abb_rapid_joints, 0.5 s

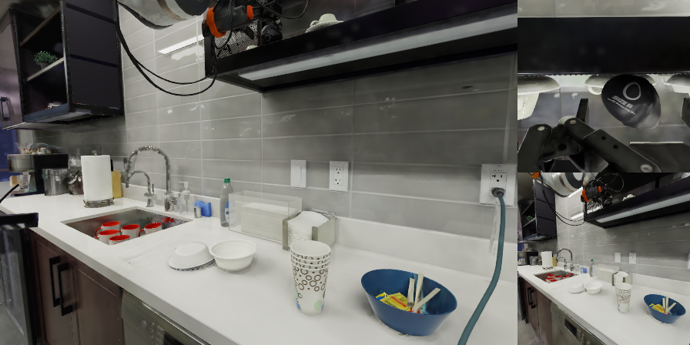R joints 7 -14 -2 -105 7 166 -6, 668 50 687, 97 11 -24, -11 99 1, 88. Camera 103 -424 372, 74 67 -10, 67 -74 -1
MoveAbsJ [6.8,-14.4,-2.0,-105.2,6.6,166.4,-5.9], vmax, fine, tool0;
g_MoveTo 87.8;

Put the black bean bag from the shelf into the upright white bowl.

MoveAbsJ [7.2,-8.2,-2.3,-99.0,7.3,167.4,-6.7], vmax, fine, tool0;
